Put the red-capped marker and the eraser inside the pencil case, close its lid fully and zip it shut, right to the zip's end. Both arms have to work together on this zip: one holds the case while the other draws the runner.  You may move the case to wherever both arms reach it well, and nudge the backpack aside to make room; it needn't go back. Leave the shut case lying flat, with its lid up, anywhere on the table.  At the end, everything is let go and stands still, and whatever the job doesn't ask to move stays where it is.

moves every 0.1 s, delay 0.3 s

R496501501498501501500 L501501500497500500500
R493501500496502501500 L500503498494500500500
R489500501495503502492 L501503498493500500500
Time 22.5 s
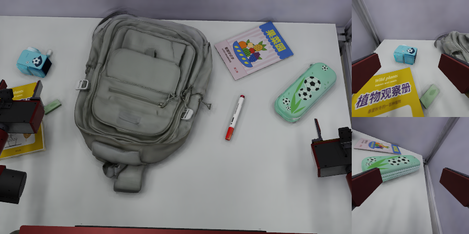C570 R604720328503536593595470509092e619703183 L394717352504536593600498497092e388714209

R488501501494504502492 L501503498492500501500
R488501501494504502500 L501503498492501501500
R488501501495503502500 L501503499492501500500
R489501501495503502495 L501503498492500500500
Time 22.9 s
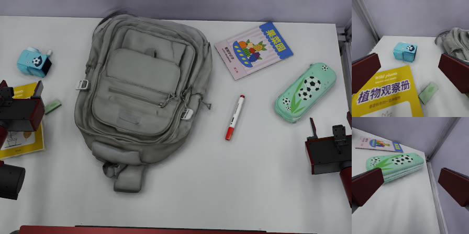C570 R599722329505543590596474507085e612706187 L394718351503545589600498498092e387715213

R488501501494504502495 L501503498492500501500
R487500502494504502500 L501503498492500501500
R488501501494503502500 L501502499493500500500
R491501500495503502500 L501502499494500500500
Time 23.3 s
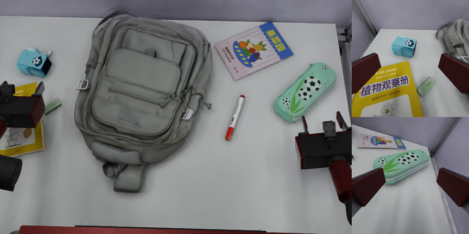C570 R594722330508550586597478504081e602710192 L395719351503554584600498497092e385716220

R491501501496503502500 L501502498493501501500
R490502501495504502500 L501503498492501501500
R488501501494504502500 L501503499493500500500
R488501501494503502500 L501503499493500500500
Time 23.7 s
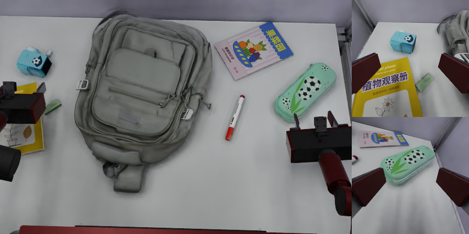C570 R589723331510557581598482501080e591713199 L396720351503563578600498497092e385717229

R491501501495503502500 L501502498493500500500
R492501501495503502492 L501502498493500500500
R490502500495504502492 L501503498493500501500
R488502501494504502500 L501503498492500501500
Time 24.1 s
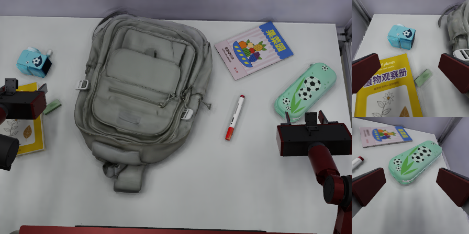C570 R583723332511564576599485498080e580714206 L397720350503571571600499497092e384717238

R488502501494504502500 L501502498492500500500
R492501501496503501500 L500501499494501500500
R492501500495503502495 L500502499494501500500
R490502500494504502495 L500503498492500501500
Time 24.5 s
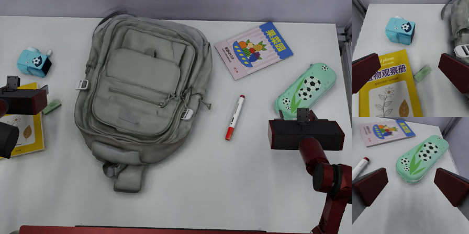C570 R578724332513571570599488494073e570713214 L397721349503578562600499497092e384716246

R489502501494504502500 L501503498492500501500
R488502501494504502500 L501502498492500500500
R491501501496503502500 L500502498494500500500
R492501500496503502500 L500502499494500500500
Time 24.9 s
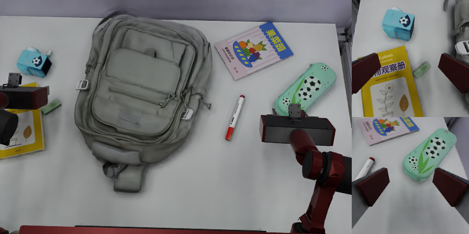C570 R573725333513576563599491490069e562711220 L398722349502584554600500496092e385714255

R490503500494504502500 L501503498492500500500
R489502501494504502500 L501502498492500501500
R489502501494504502500 L501503498492500501500
R492502500495504502500 L501502498494500500500
